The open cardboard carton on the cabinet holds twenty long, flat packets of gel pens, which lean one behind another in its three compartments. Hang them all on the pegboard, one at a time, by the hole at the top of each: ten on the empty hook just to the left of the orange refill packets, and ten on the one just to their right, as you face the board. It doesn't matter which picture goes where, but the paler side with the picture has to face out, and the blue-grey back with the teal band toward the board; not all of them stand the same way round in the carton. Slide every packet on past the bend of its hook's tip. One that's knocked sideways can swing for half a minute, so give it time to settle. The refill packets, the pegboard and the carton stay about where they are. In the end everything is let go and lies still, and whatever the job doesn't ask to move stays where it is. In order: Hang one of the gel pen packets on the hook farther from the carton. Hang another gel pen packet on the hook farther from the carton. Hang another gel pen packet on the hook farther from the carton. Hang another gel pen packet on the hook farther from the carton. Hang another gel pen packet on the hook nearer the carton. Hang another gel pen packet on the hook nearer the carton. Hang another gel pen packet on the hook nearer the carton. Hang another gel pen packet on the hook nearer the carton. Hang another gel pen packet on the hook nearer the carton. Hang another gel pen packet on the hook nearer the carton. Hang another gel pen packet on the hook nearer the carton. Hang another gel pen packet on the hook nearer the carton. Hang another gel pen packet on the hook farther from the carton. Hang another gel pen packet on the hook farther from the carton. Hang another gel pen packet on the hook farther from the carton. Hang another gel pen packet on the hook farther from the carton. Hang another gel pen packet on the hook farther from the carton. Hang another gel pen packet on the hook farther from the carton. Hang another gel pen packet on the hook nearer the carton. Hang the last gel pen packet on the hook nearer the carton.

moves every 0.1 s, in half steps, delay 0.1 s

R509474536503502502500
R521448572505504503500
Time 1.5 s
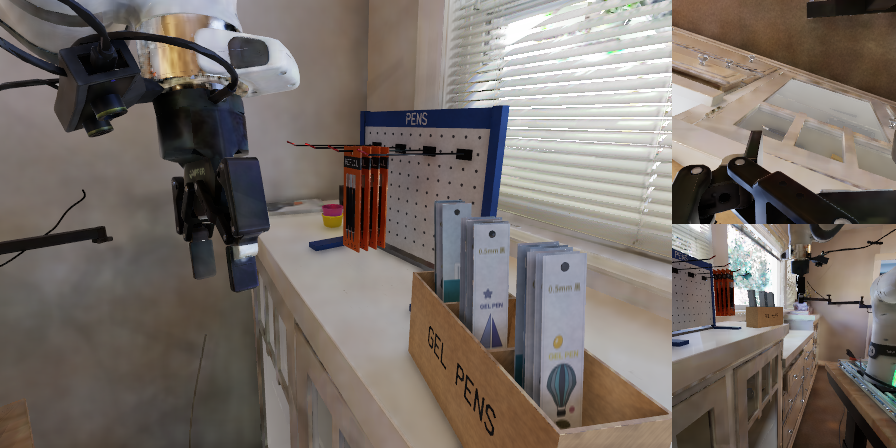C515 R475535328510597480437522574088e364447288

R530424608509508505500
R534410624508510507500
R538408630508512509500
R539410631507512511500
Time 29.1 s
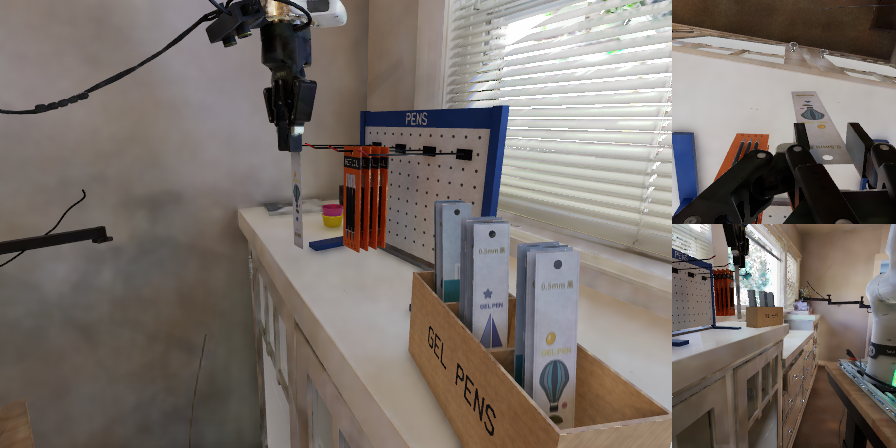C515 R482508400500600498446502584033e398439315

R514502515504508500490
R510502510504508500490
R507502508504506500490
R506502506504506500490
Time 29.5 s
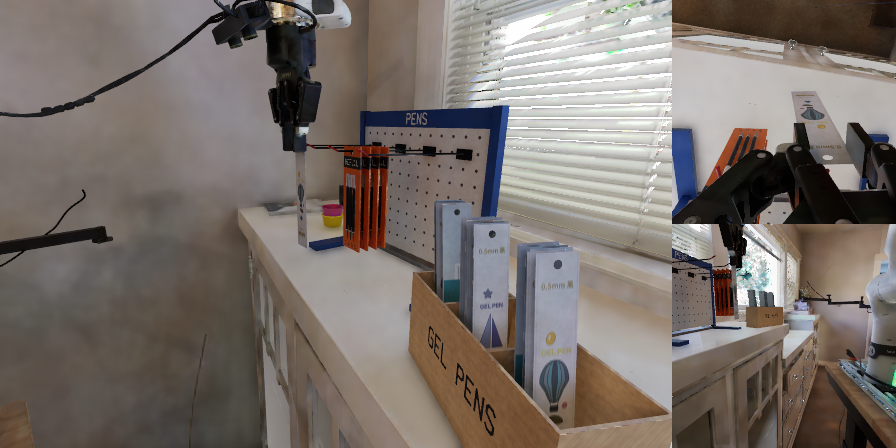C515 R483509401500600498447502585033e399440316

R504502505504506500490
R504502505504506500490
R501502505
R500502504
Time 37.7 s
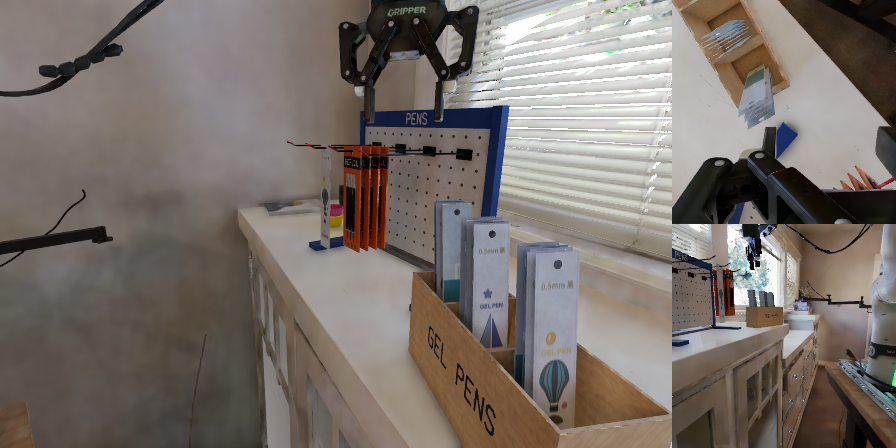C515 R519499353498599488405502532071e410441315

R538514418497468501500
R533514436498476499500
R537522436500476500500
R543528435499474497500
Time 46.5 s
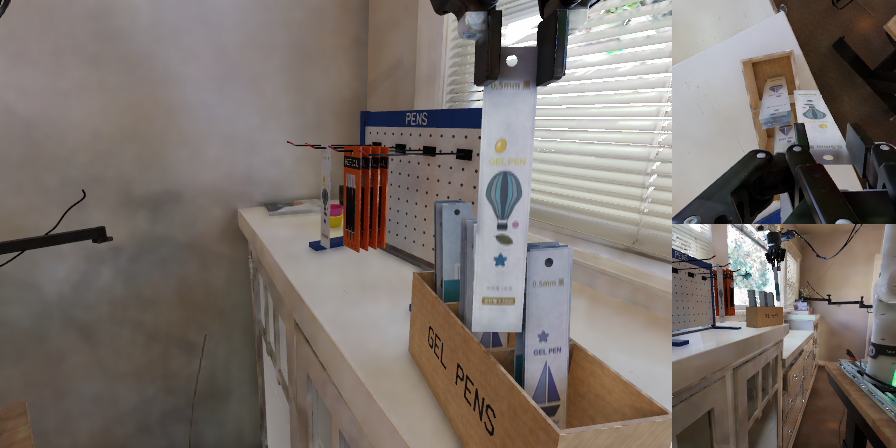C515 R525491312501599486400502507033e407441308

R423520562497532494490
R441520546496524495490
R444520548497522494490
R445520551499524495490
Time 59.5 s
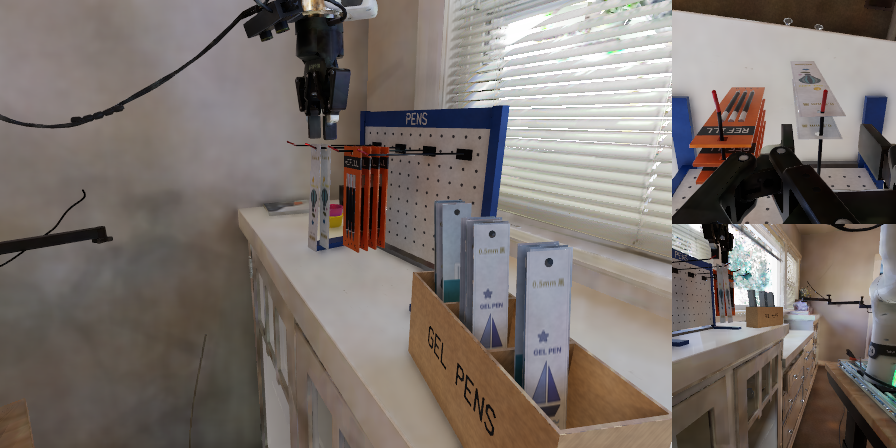C515 R494501408502600501449500586051e408442323

R508486410494468506519
R509498397492464507510
R507506388492460507500
R501508390492460507500
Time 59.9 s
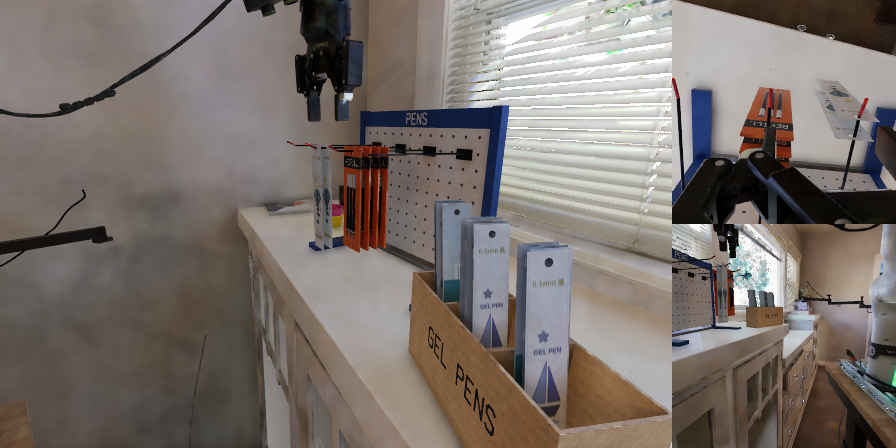C515 R497499396501600498437502578071e406441320

R498508388494460506500
R496506387494460506500
R494506388494460506500
R496506387493458505500
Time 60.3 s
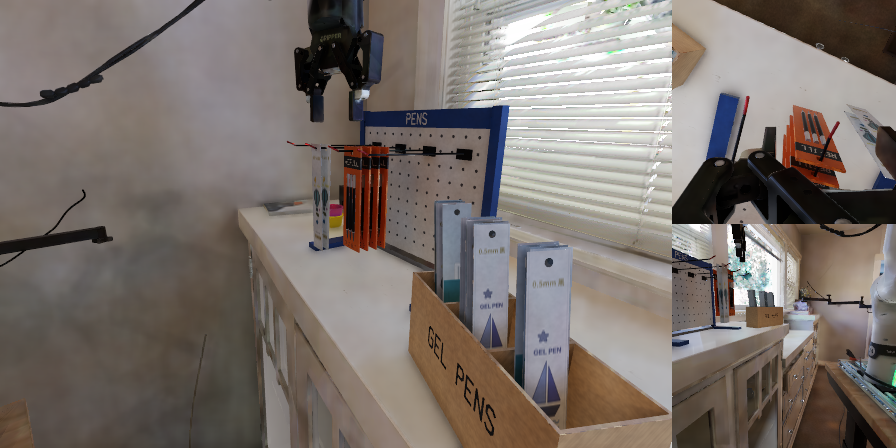C515 R500499382500600495424503565071e403440316

R497508390493458505500
R499510391494458506500
R505512392494460506500
R508514394494460506500
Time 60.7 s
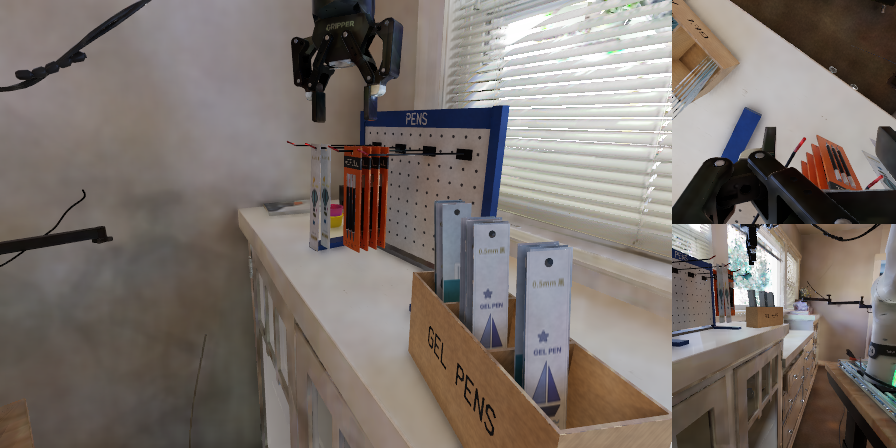C515 R503499367500600492413504550071e400439313

R512514396494460506500
R517516399494462506500
R522518402495462504500
R525520406495462504500
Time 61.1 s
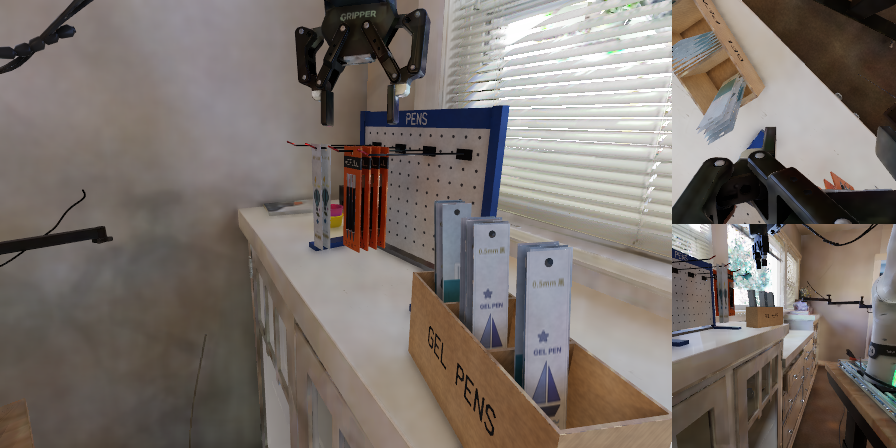C515 R507500352499599488406503534071e399439310

R533522411498464503500
R540524415498464503500
R543526421499466502500
R550530425498468503500
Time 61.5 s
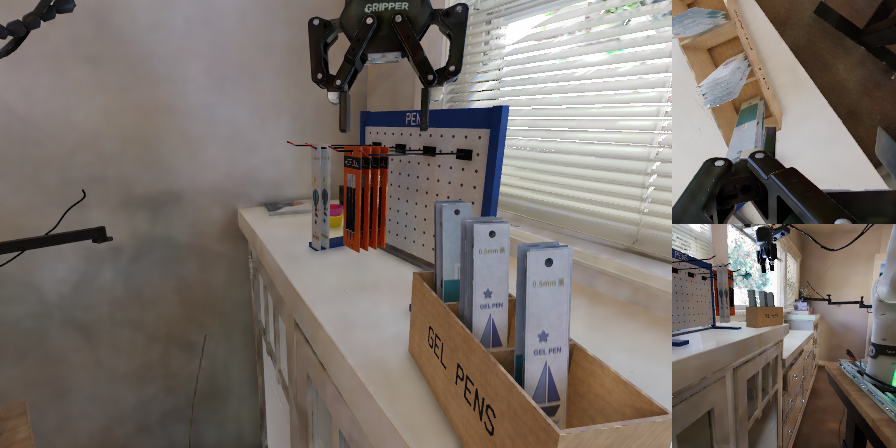C515 R513502338500599486402503519071e400439309

R557532429498468503500
R561534434496470502500
R569532433496472502500
R573530434498472503500
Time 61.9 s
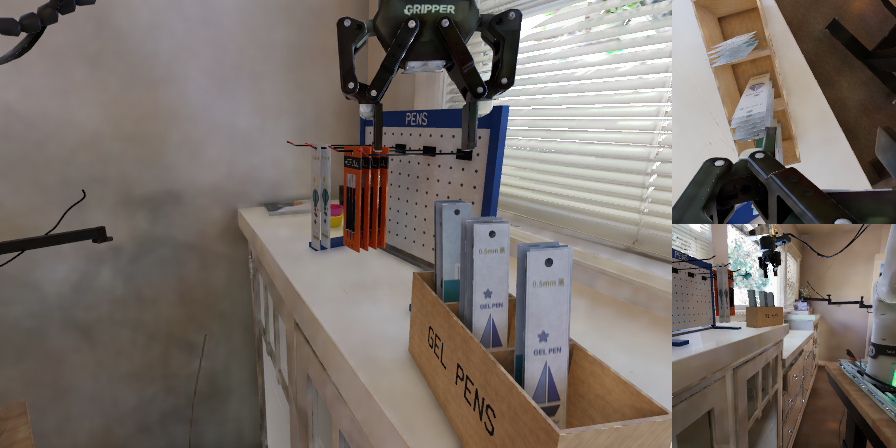C515 R520506328501599484400502506071e403440309

R573528438498474503500
R577528436498472503500
R577530436498472503500
R576528437499474502500
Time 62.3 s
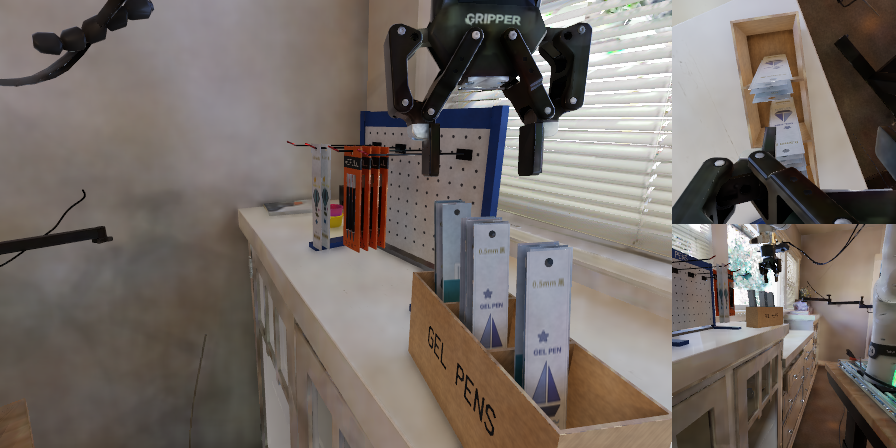C515 R530510318502599483400501495071e410441310

R562538448499478502500
R548544461499484502500
R534546473499488502500
R524538482502490501500
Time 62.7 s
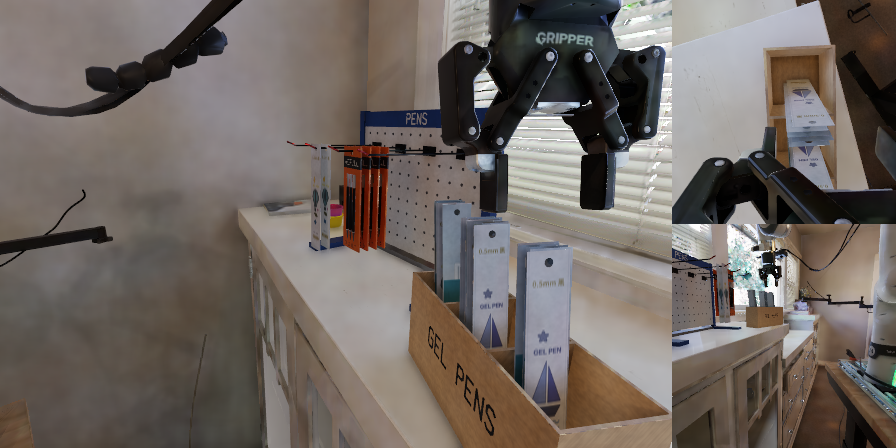C515 R537515311503598482401500488071e415442311

R517534487502492501500
R510532487502494501500
R506530490502494501500
R503532490503494499500
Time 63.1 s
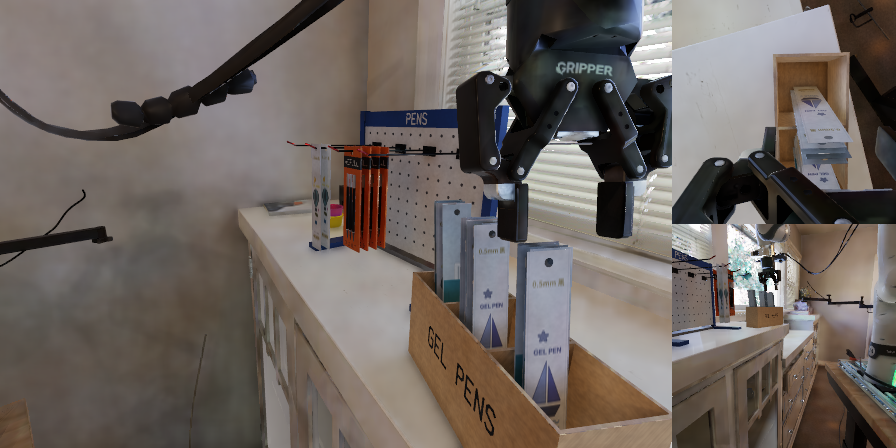C515 R539519310503598481401500486071e417443311

R501532491
R499532490
R499532490
R499524490
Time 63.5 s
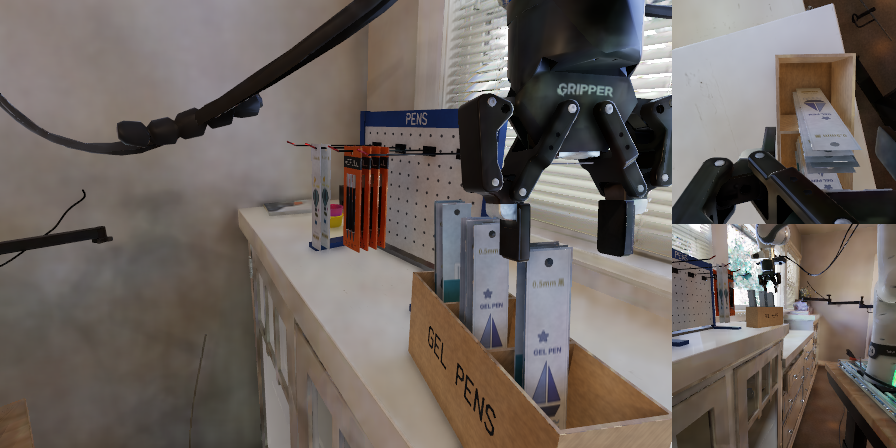C515 R539522310503598482401500486071e418443311

R500518493
R500514493
R500512493
R500512493
R500512493
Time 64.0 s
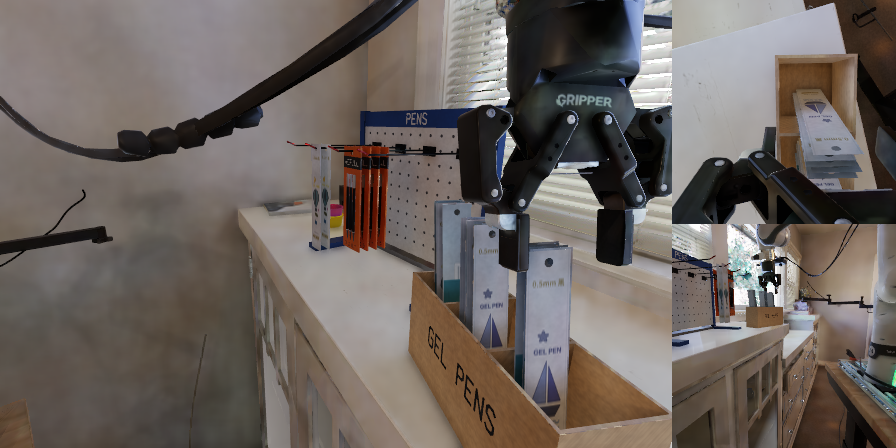C515 R539523310503598482401501485071e418443311

R499510495
R498506499
R498502503
R499500506
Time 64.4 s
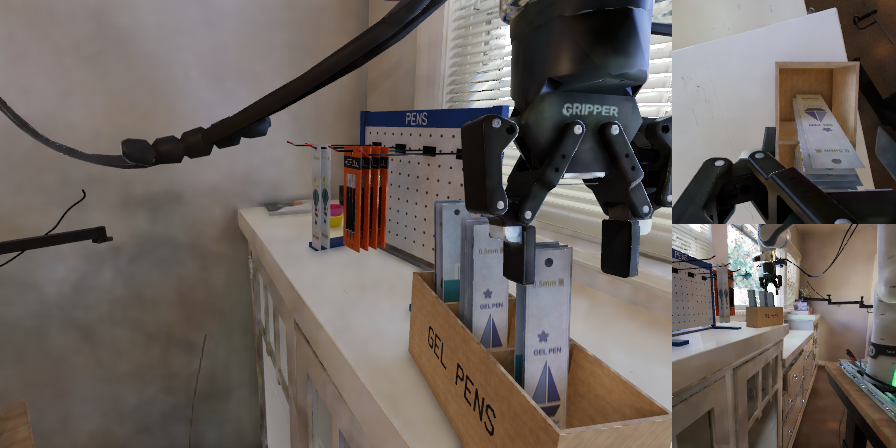C515 R539524308503598482401500484071e418443311

R499500506
R499498506
R498498503
R498498503
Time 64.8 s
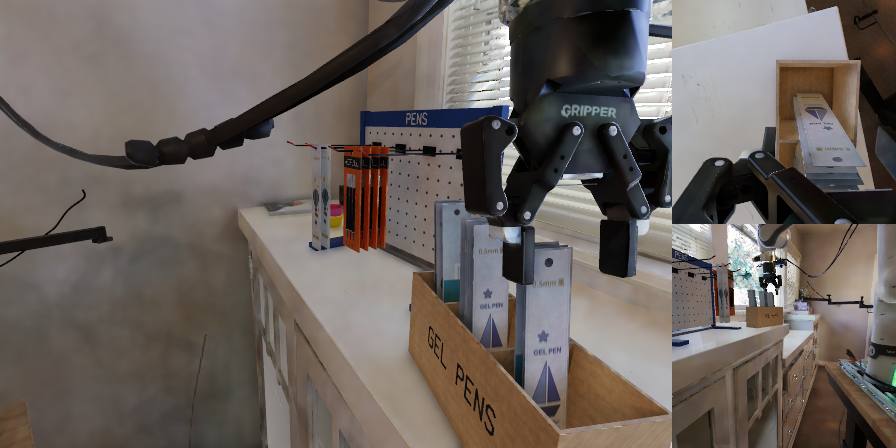C515 R539524309503598482401500483071e418443311

hold
hold
hold
hold
hold
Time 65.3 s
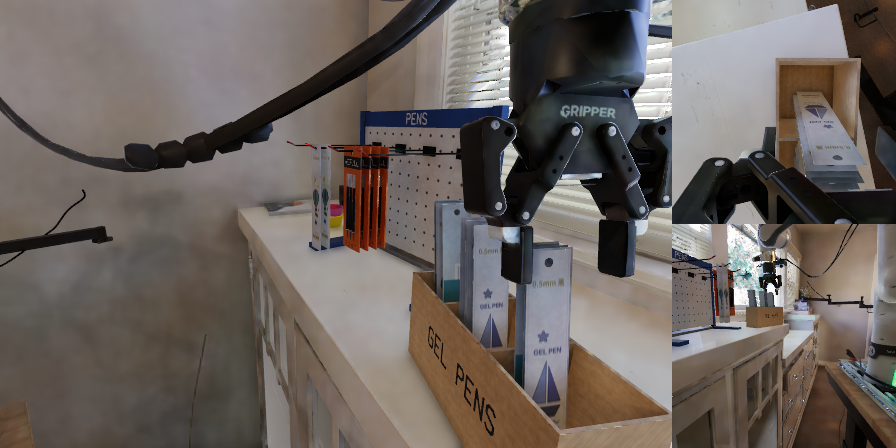C515 R539524309503598483401501484071e418443311

R498498499500500500460
R498500499499500502460
R498500499499500502460
R498500499499500502460
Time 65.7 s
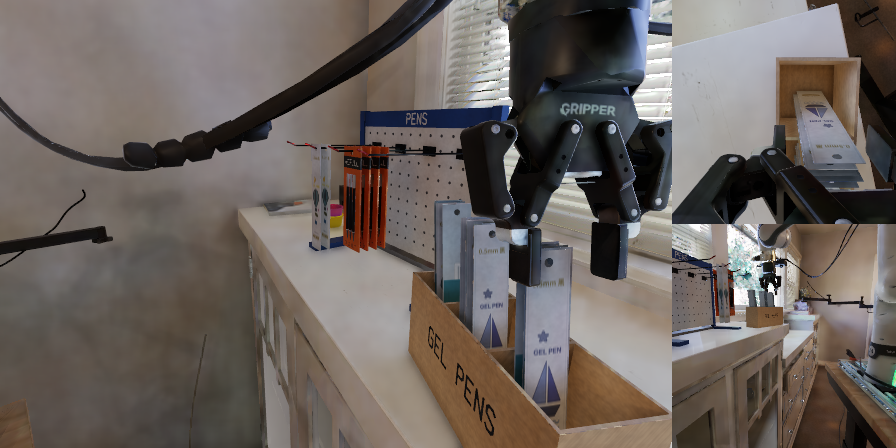C515 R539524309504598483401501484050e417443311

R498500499499500502469
R498500499499500502478
R498500499499500502486
R498500499499500502486
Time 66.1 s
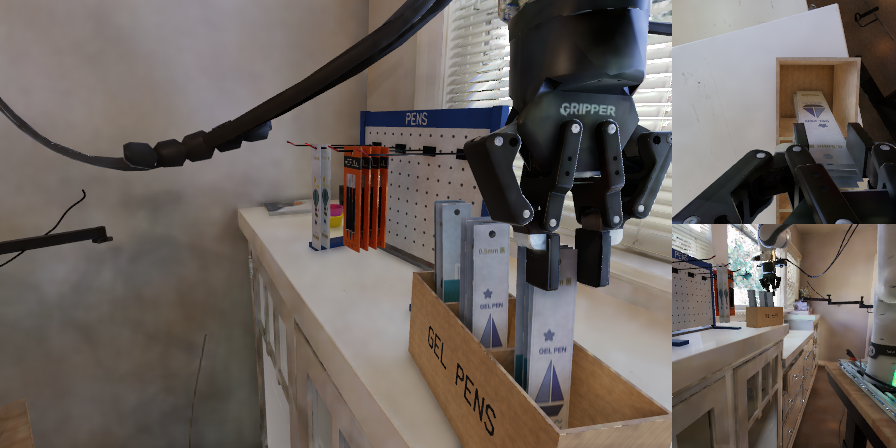C515 R539524309503598483401501484033e417443311

R498500499499500502486
hold
hold
hold
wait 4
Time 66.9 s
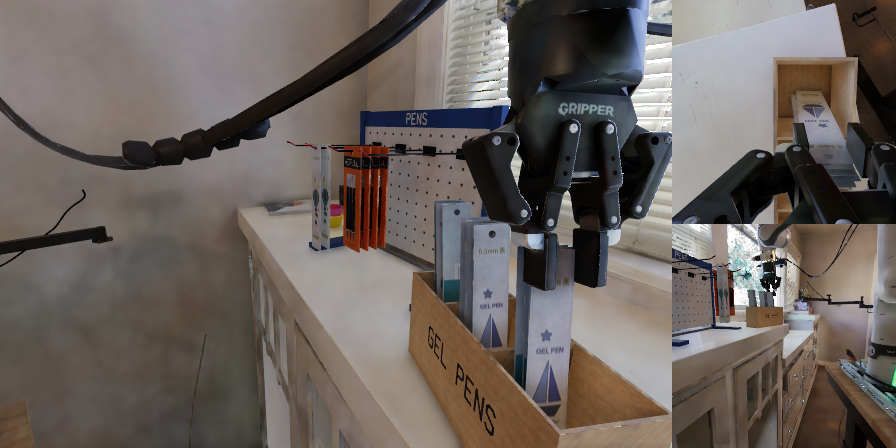C515 R538524309503598483401500484033e418443311

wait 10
R503488499
R502474497
R501426503
R500384507
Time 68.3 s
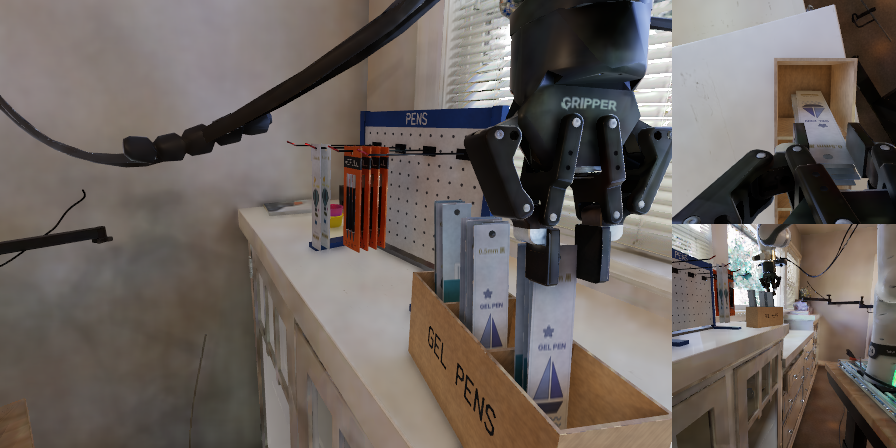C515 R539521309502598482401499484033e418443311

R500400507
R499432506
R497472505
R494494503
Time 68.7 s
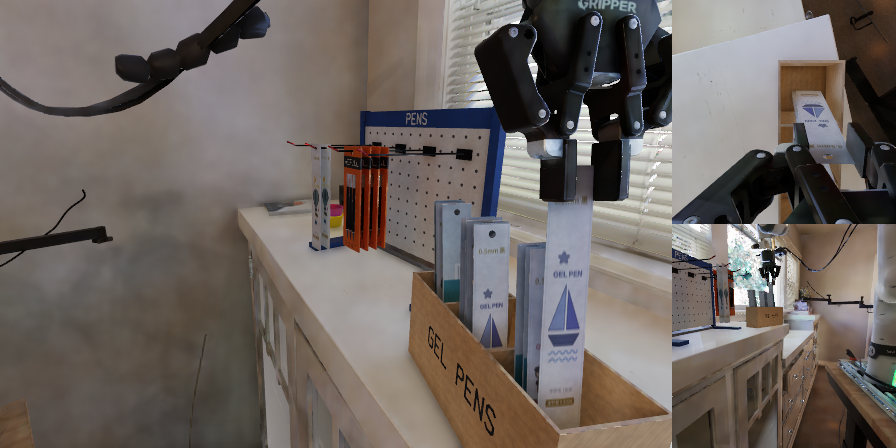C515 R539509309503598482401500484033e418443311

R494500503
R495500504
R496500502
R496500502
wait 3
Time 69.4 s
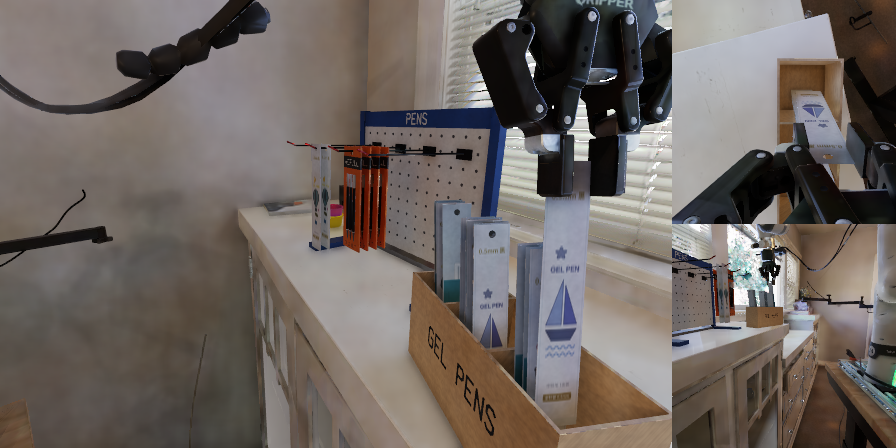C515 R539509310503598482401500484033e417443311

hold
hold
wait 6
R499454506
R498408511
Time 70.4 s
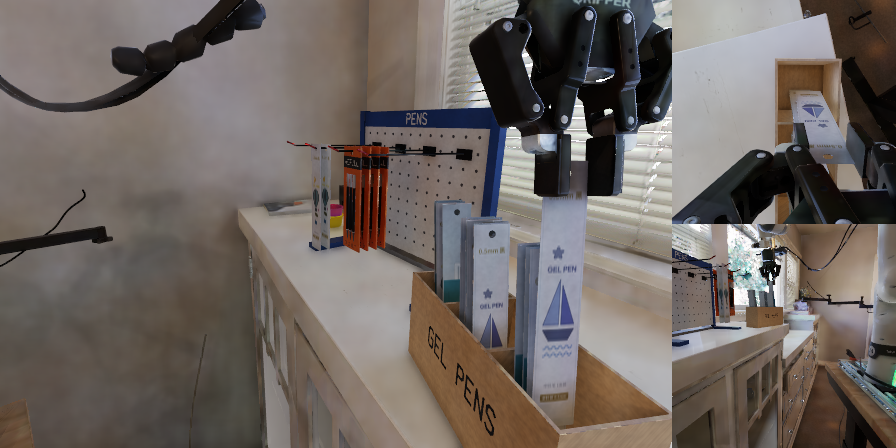C515 R538508310503598482401500484033e416443311

R473398507502512497490
R452406502503522495490
R446436497503526495490
R433464500500532496490
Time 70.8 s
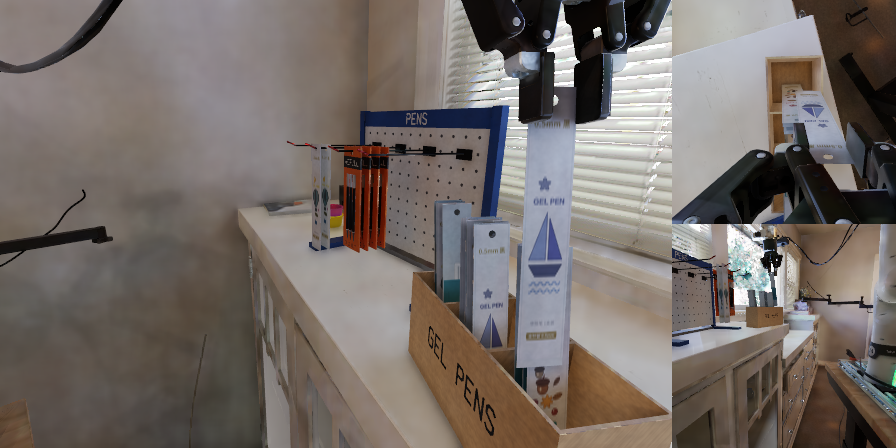C515 R533494310503599483401502490033e412442310

R421484505500538496490
R423496506499536495490
R427504530499532495490
R434510550498530496490
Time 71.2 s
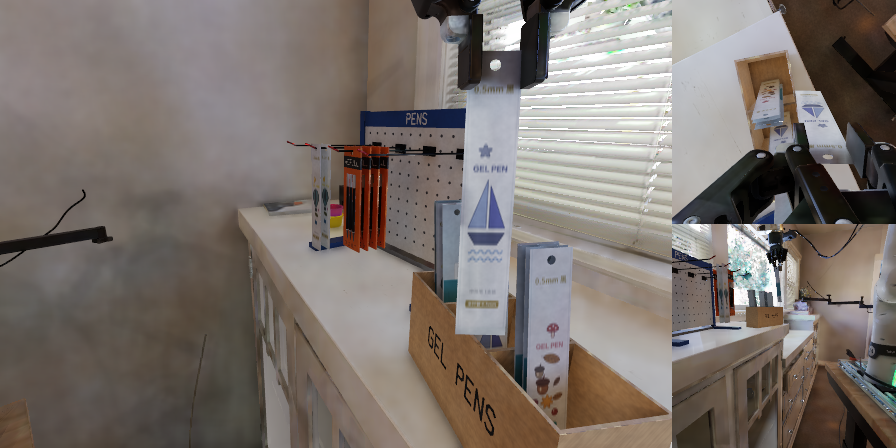C515 R522492312502599486400503507033e404440307

R440514567498532496490
R458512552497524498490
R463514555498524496490
R463514560499524497490
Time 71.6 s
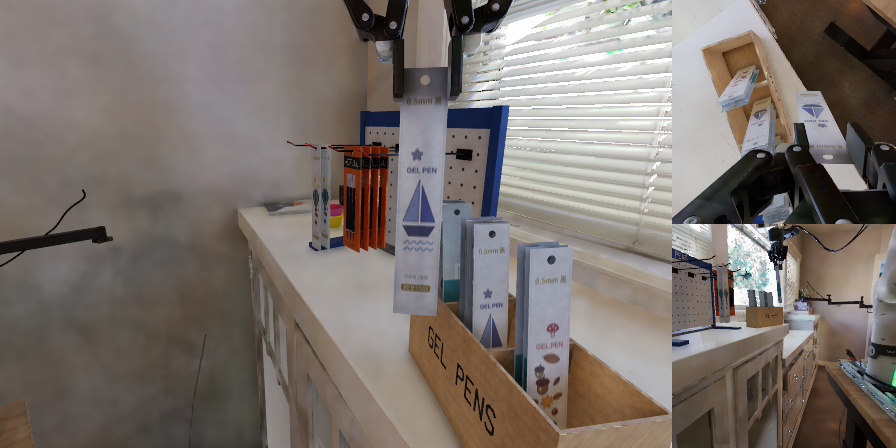C515 R515494321501599486402504519033e397439306

R458516573501528498490
R468512560502522497490
R466510563502522497490
R464512567502524497490
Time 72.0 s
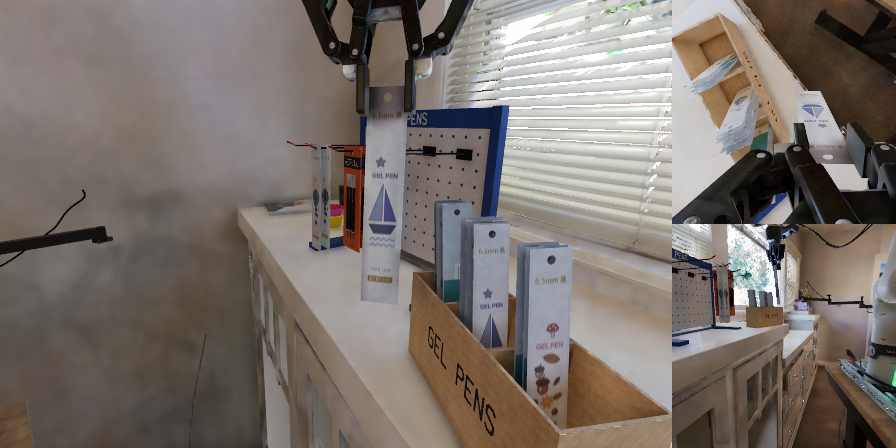C515 R509496330500599487404504529033e394439306

R459514578505528496490
R468512563502522497490
R469512565502524497490
R469512570503526495490
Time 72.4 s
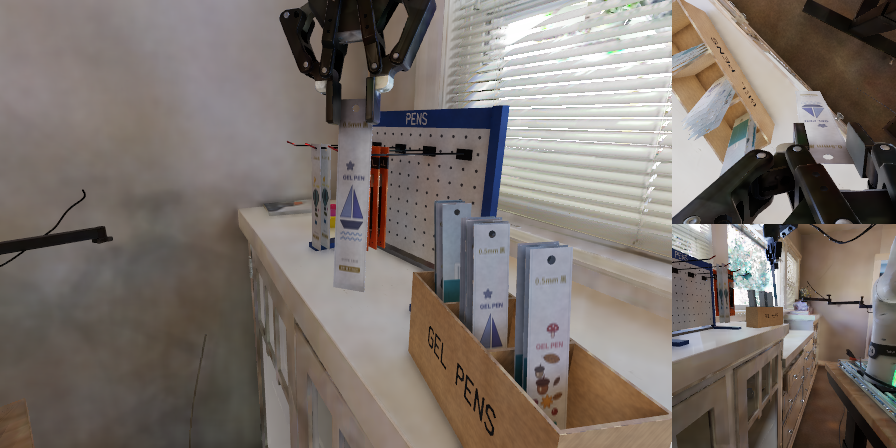C515 R503498340499599488408503539033e392439306

R464514581505528496490
R474512566503522495490
R473512567503522495490
R473514570504526493490
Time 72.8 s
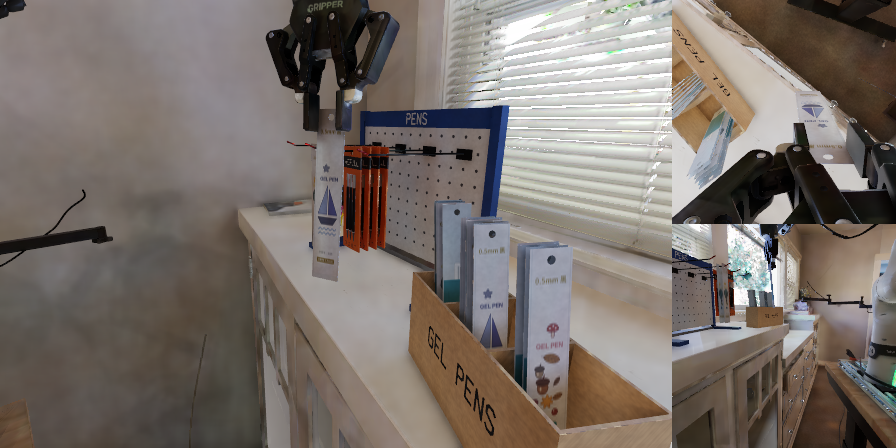C515 R496500350497599490413503548033e390439307

R469516581506528494490
R478514566504522493490
R475514567504522493490
R474514573506526494490
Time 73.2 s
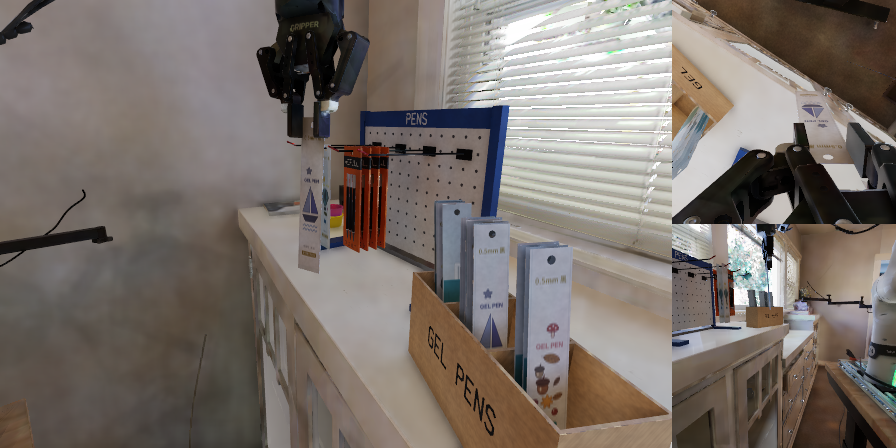C515 R491502360497600492418503557033e389439307

R468516583506528494490
R476512565503522495490
R474514568503522495490
R474514573506526494490
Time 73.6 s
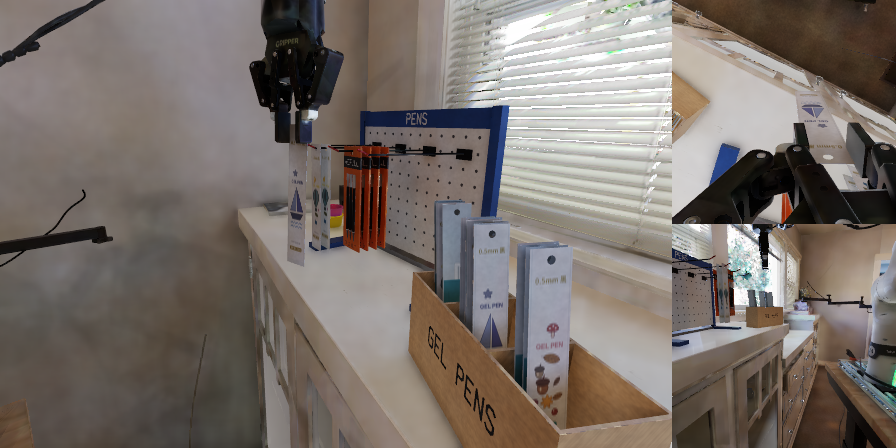C515 R485504370497600493425502566033e388439308

R468516583506528494490
R477514568505522496490
R478514570505524496490
R479514576505526496490
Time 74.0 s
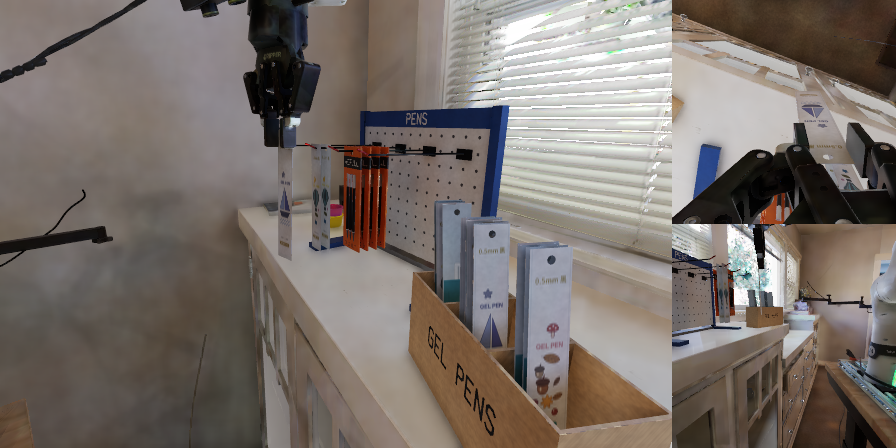C515 R480506379498600496431502573033e387439308

R476518585505528496490
R489518591505526496490
R504518588505524496490
R518516580504522498490
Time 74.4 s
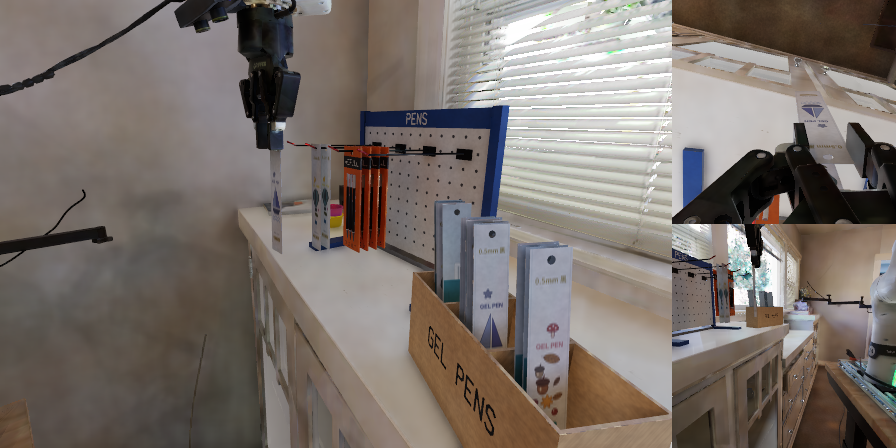C515 R475507391500600498441501581033e387439310

R525512565503518499490
R533506554503512499490
R540500546503508499490
R542498538503506499490
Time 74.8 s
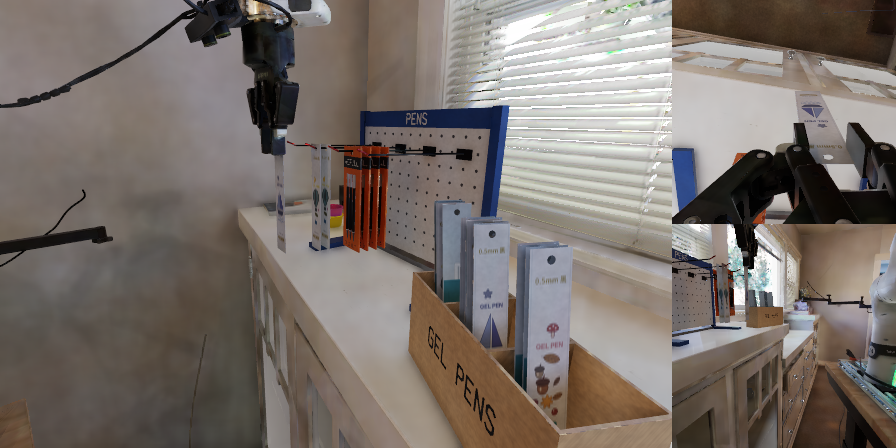C515 R476509396500600499446501584033e391439313

R542498536
R541498533
R540498530
R541498529501506498490
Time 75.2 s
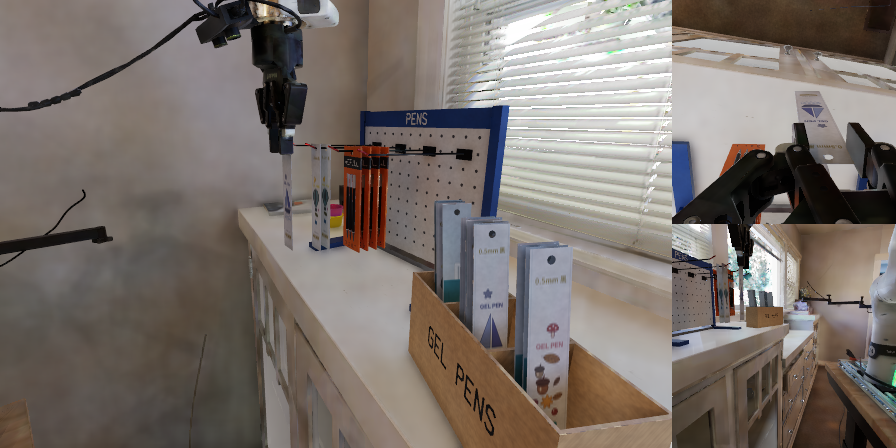C515 R479509399499600500447500585033e393439314

R541498526499506497490
R536500521
R532500516
R529500514
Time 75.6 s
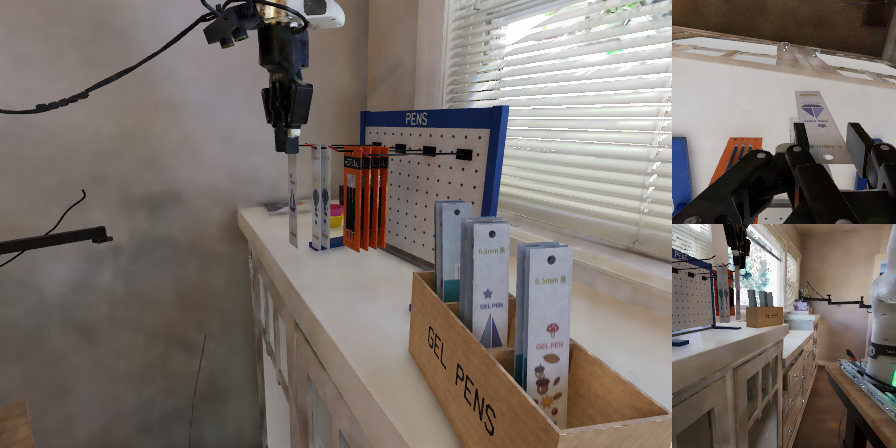C515 R480509401499600501447499585033e395439315

R528498512
R526498511
R526498511
R524500510
